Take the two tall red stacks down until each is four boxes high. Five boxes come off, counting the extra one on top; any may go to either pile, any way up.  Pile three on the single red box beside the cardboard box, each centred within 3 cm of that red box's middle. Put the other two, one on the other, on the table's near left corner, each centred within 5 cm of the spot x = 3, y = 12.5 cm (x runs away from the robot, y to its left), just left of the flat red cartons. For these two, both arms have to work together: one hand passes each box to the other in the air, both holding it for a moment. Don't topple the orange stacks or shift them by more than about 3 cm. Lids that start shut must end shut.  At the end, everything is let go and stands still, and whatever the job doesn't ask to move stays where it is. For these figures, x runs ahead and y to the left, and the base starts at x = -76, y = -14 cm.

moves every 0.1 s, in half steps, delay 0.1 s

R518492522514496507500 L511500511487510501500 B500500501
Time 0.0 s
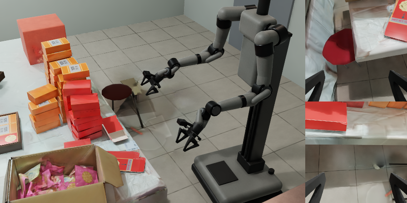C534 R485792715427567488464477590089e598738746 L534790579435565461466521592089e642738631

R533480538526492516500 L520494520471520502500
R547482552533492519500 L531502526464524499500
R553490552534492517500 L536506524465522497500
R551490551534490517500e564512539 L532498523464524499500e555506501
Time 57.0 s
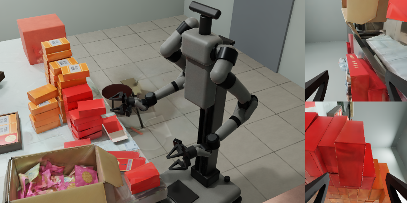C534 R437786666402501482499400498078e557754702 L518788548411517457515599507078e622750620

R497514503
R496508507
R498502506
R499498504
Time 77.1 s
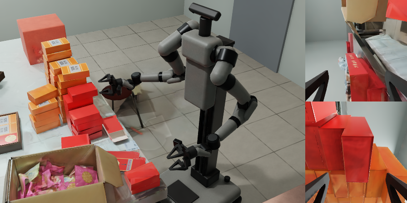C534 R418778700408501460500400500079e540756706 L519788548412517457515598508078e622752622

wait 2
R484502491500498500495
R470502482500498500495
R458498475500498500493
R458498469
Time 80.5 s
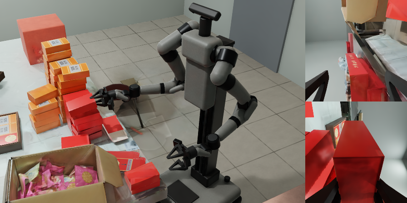C534 R412774656405514471487401495040e543759687 L518788548412517457515598508078e622752621

R500494476e496502502 Le500502500
R504492456500504500490
R499490473e493502499 Le500502500
R501490453500502500490
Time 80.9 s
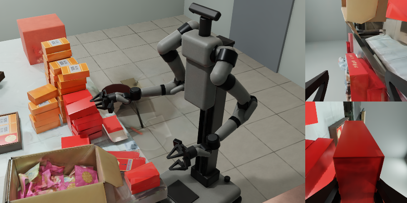C534 R413775650405517474484401494040e543759686 L518788548412517457515598508078e622752621

R497492476e489502501 Le500502500
R502496457501502498490
R501496474e490502497 Le500502500
R502494454500504500490
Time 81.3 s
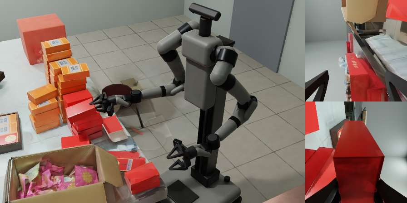C534 R414775643405519476482402494040e542759685 L518788548412517457515598508078e622752621

R499500449501508498490
R498498453e483500483 Le500502500
R495498456498502499490
R489518464503506500490
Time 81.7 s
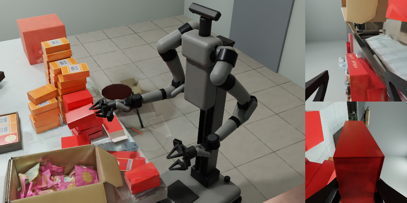C534 R415776634405522479479402493040e540759680 L518788548412517457515598508078e622752621

R492510464e477500480 Le500502500
R487516466500502500490
R477528478
R471544472500500500490
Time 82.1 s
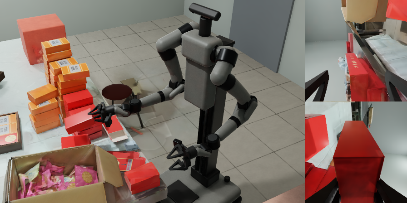C534 R413782628405524482477403492040e535759677 L518788548412517457515598508078e622752621

R469542487
R469532497
R473522495
R482506493
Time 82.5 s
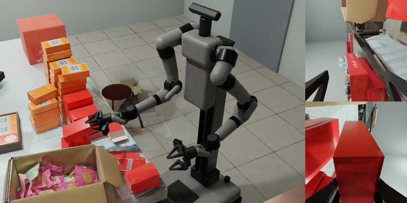C534 R409793625405526483475404490040e528757672 L518788548412517457515598508078e622752621

R485502495496500502490
R484504497
R484506497
R487508497
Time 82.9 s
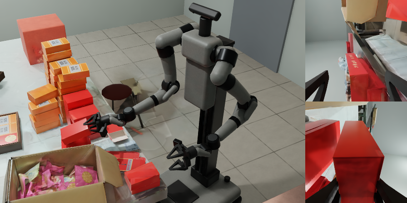C534 R407796624405526482475404491040e524756670 L518788548412517457515598508078e622752621

R487506497
R486502498
R485498495499500502490
R487500497
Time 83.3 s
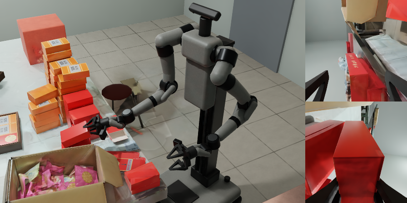C534 R406799624405527482475404491039e522755669 L518788548412517457515598508078e622752621

R490498499
R492494501
R494492500
R494490500
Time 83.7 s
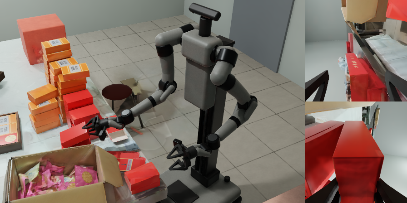C534 R405800624406528482474404490040e521754668 L518788548412517457515598508078e622752621

R494490500
R494490500
R497494500
R497496500
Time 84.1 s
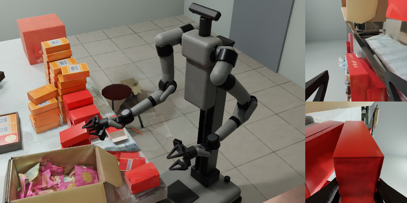C534 R405800624405527482474404491040e521754668 L518788548412517457515598508078e622752621

hold
hold
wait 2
R496514505
R492526509
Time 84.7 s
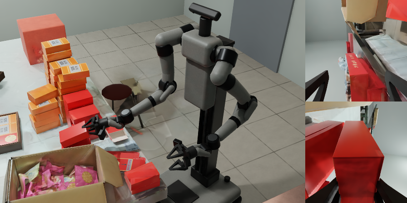C534 R404799624405525482476403492040e520754668 L518788548412517457515598508078e622752621

R491534513
R494538513
R495518509500500500521
R498504506501500498521
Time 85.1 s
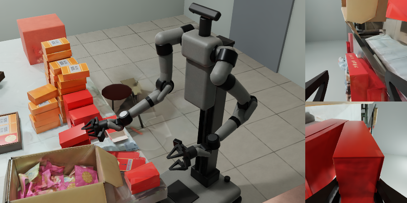C534 R403803625405525482476403493040e517753667 L518788548412517457515598508078e622752621

R497510503506500481531
R493518499510500467515
R494516495514500462519
R494514492516498463513
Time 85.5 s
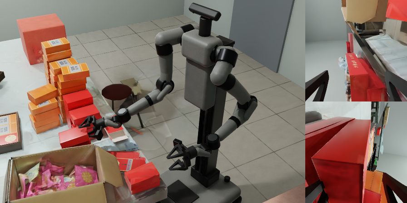C534 R401805626410539484462408491073e517753668 L518788548412517457515598508078e622752621

R504512498513498469514
R515510505511498475508
R535512509506498487500
R551518514505500494500
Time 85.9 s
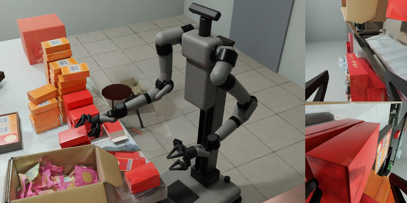C534 R400803625418556485446417486089e518753669 L518788548412517457515598508078e622752621

R560514519505500494500
R551496517504500495500e544520541
R534472513e531514537
R523460510
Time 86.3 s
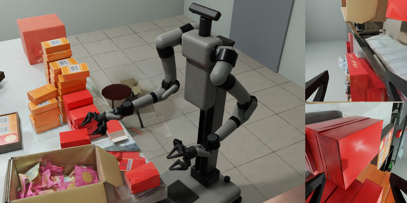C534 R409800627419557486445418485089e526757674 L518788548412517457515598508078e622752621

R518450507
R517450504
R519452506
R519456508505500497500
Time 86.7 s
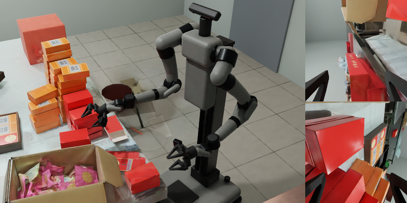C534 R410786628419556486445418485089e528758677 L518788548412517457515598508078e622752621

R516452509
R512452510
R503456521
R497462531501500496500
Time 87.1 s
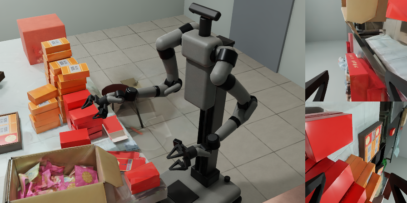C534 R412773630419556486445418485089e529758680 L518788548412517457515598508078e622752621

R482478548501502496500e482500530
R473492556501504496500e478500531
R470506556502504494500
R469508555501504496500
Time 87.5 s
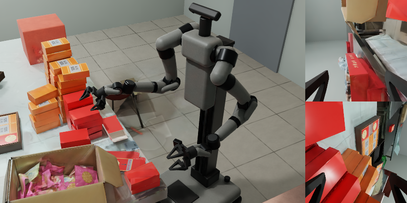C534 R407767639419557488445418487089e527758685 L518788548412517457515598508078e622752621

R467510554
R467512556502502494500
R467510556500502494500
R466508555500504494500
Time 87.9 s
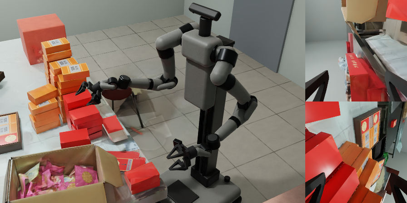C534 R399766652419558489443418489089e522757688 L518788548412517457515598508078e622752621

R466512555501504496500
R464512554
R465510557501502496500
R466508555500504494500
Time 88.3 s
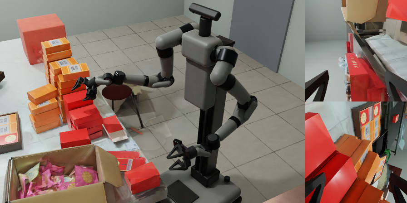C534 R393766662420559490442419491089e518756690 L518788548412517457515598508078e622752621

R470506551
R474510543e476490525
R479512537501502496500e480492523
R489510522
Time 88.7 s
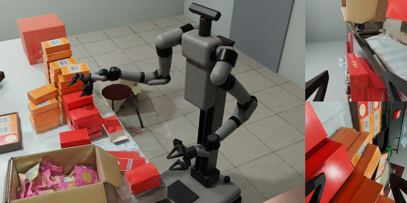C534 R387766671420560491441420492089e514754693 L518788548412517457515598508078e622752621

R492508519
R492512519
R489512525
R492510519500502497500
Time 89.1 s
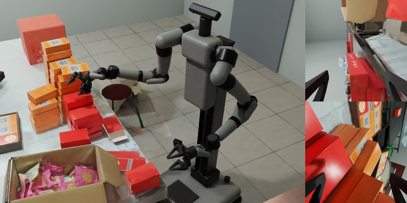C534 R384765674421560491440420493089e512752695 L518788548412517457515598508078e622752621

R493510515
R494512516
R494512516
R494510516
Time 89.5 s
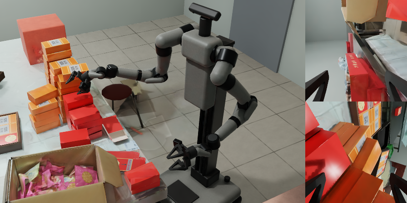C534 R382765677421560491440420494089e510752695 L518788548412517457515598508078e622752621

R498510511
R500512506
R502512507
R503512505
R503512505
R503514505
R502512504
R500508503
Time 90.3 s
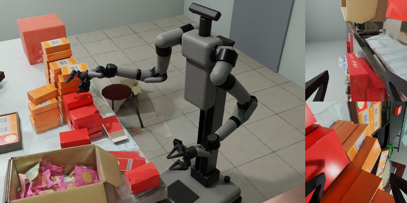C534 R382765678421560491440420494089e509751696 L518788548412517457515598508078e622752621

R502504501
R502504501
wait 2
R477504490
R455506482
R443504475501500498500
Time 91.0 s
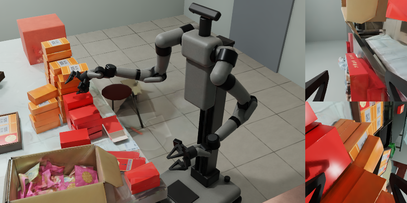C534 R379768679422562492438421494089e507750695 L518788548412517457515598508078e622752621

R442496469
R441494473
R441500476
R441502476
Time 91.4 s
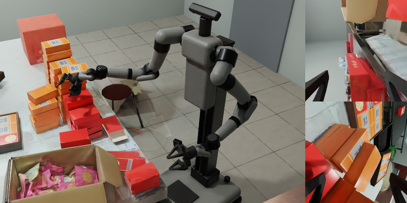C534 R368769674422563492438422495089e496743691 L518788548412517457515598508078e622752621

R441498473
R454512477
R464530480
R482546487
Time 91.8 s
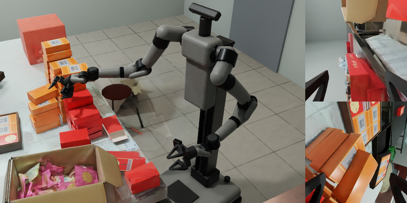C534 R358771670422562492438421495089e486734686 L518788548412517457515598508078e622752621

R494556492
R514534499
R535516506
R547518519
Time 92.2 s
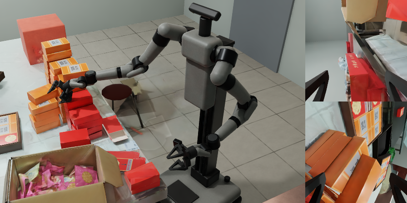C534 R357776669421560491440420494089e483731684 L518788548412517457515598508078e622752621

R547524525502502494500e547550538
R547522522e545542536
R547522522
R542498512
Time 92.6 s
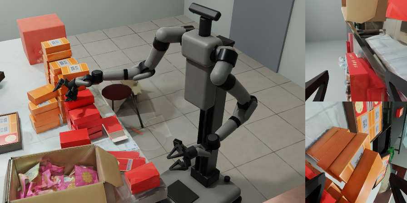C534 R365775672421560491440420493089e492740690 L519788548412517456515598508078e622752622

R536474510
R537460506499500502500
R539452507498498509500
R551476517496494517500
